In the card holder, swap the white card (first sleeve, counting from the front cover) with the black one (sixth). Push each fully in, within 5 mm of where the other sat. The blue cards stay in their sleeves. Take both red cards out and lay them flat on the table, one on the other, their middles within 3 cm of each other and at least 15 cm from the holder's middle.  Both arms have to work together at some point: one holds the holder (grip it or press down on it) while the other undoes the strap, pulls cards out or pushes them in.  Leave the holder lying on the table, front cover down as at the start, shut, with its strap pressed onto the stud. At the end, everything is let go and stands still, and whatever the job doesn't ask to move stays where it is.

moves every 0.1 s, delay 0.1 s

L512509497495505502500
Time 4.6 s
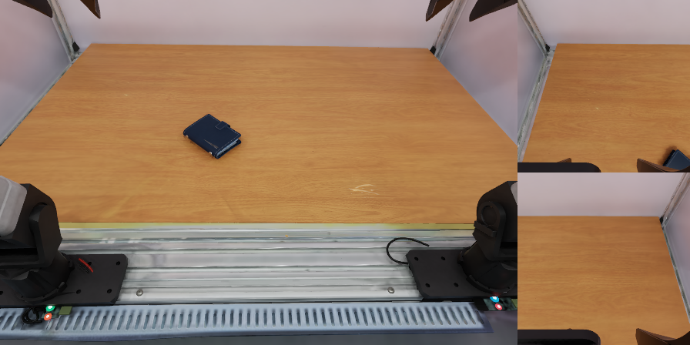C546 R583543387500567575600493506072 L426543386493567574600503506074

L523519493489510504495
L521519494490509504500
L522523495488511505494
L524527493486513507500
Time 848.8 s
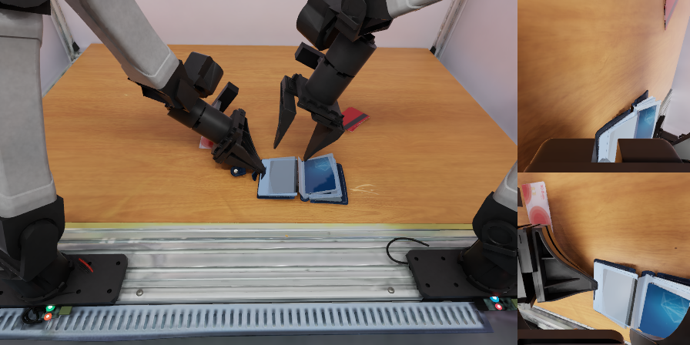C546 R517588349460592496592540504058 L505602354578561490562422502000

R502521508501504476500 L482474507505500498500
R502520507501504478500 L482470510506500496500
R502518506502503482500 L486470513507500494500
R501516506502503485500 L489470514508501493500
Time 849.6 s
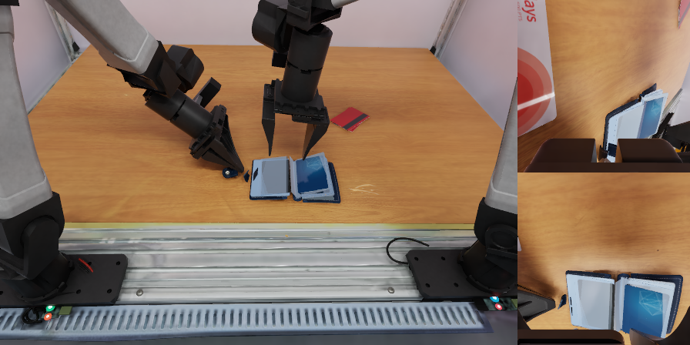C546 R516590351490599496599510504058 L495600353573567489568427505000

R501514501500502491500 L498468515508500491500
R500516501500501486500 L501469515508500491500
R500517502500501482500 L503470513507501491500
R498518503501501485500 L503471513507500491500
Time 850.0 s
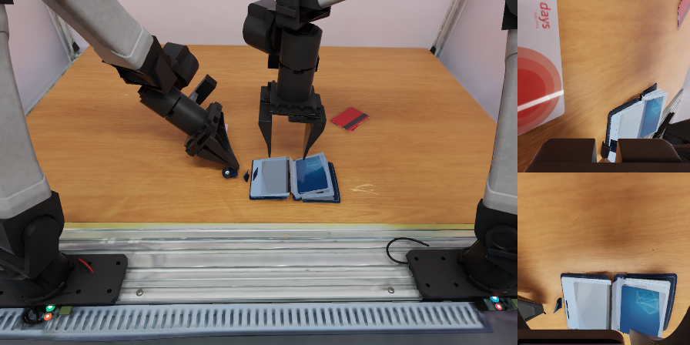C546 R516590351497600496600503503058 L493599354573568489568427504000

R500516503501502490500 L504471513507500491500
R503513503501502493500 L504471513507500491500
R502512502501502495500 L504474511506501491500
R502512502500501495500 L504482505503501493500
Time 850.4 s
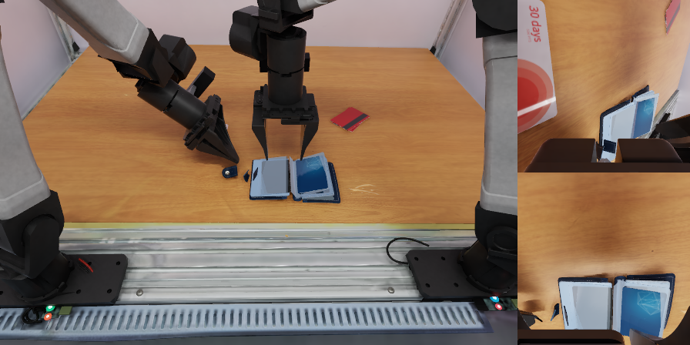C546 R515592351506600497600494504058 L493595356575566493566425501000

R502512501500501495500 L502492500500501496500
R501510500500501497500 L501497498
R501506499
R501503499
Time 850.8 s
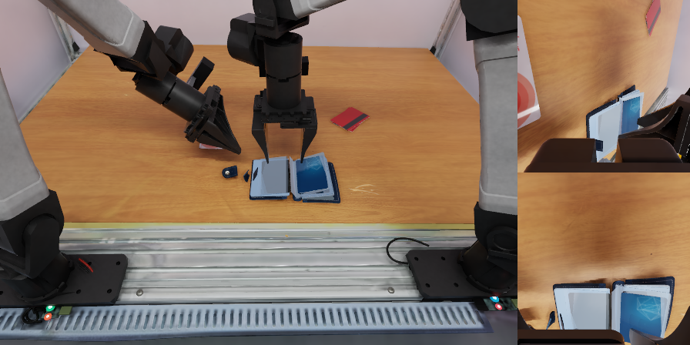C546 R515594351509599497600491502058 L494592357578562493562422499000

R501502498
R501502498
R501502498
R501502498
R502502499
R502502499
R502502498
R502502499
hold
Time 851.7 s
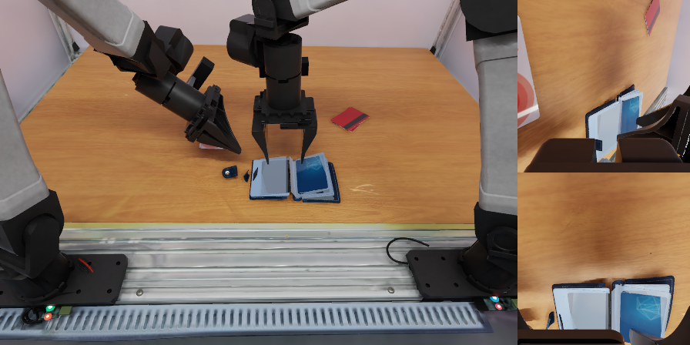C546 R516594351510599497599490502058 L494591357578562493562421499000

hold
hold
R494503500499500499500
R489505500499500498500
R487504501
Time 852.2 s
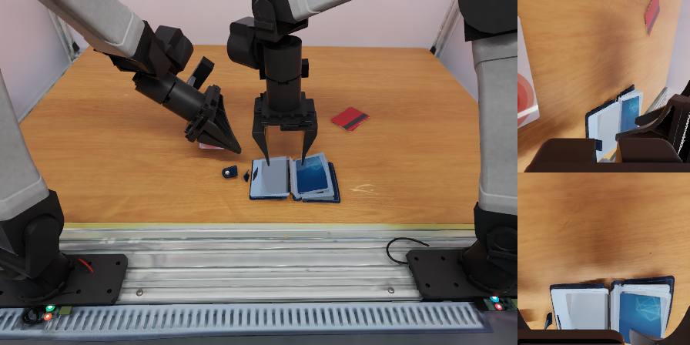C546 R516596351511599496599489502058 L494591357578562493562421499000

R484500503502500500500
R484495504
R485495505502501500500
R486496505
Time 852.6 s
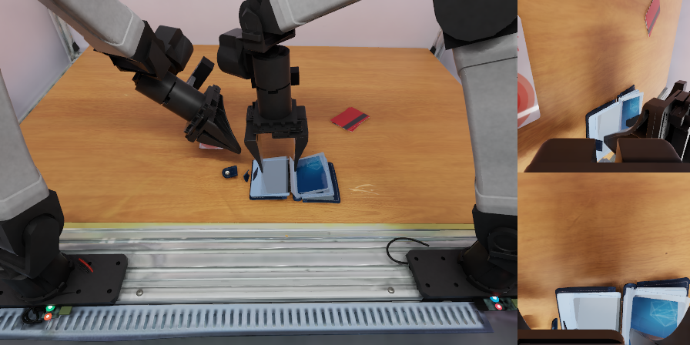C546 R512598350513599495599487503058 L494591357578562493562422499000

R489496505
R491498504
R493500504
R493499505
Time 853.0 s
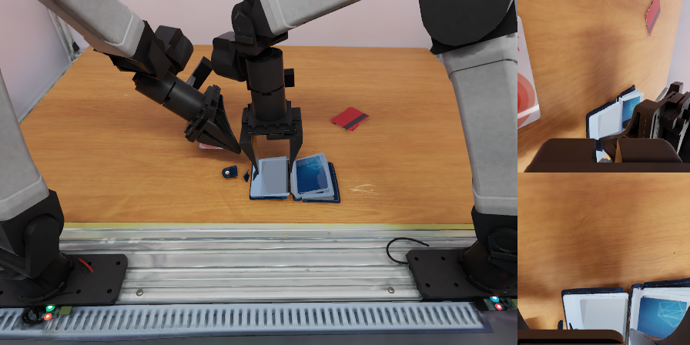C546 R511599350514599494599486503058 L494592357578562493562422499000

R495498504
R494497504
R494496504
R494496505
R494496505
R494496504
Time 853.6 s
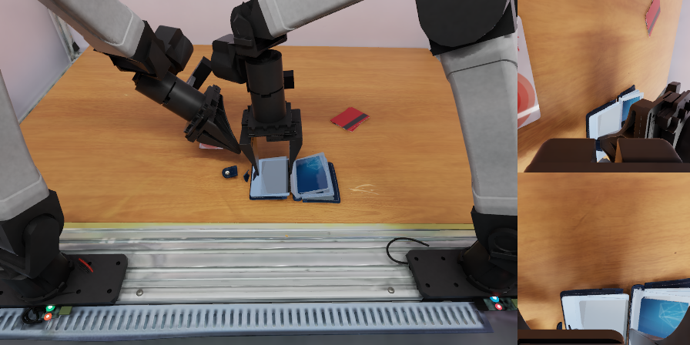C546 R511600350515599494599485503058 L494592357578562493562422499000

R496496503
R498498501
hold
hold
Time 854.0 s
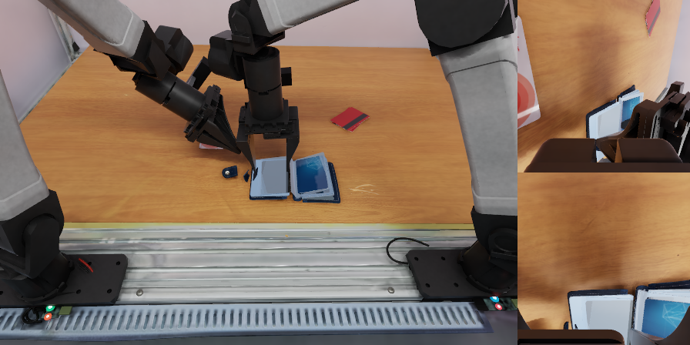C546 R509599351514599496599486502058 L494592357578562493562422499000

hold
R500502500500500499500
R500505499499500498500
R501508499498500497500
R502510498498500497500
R502507498
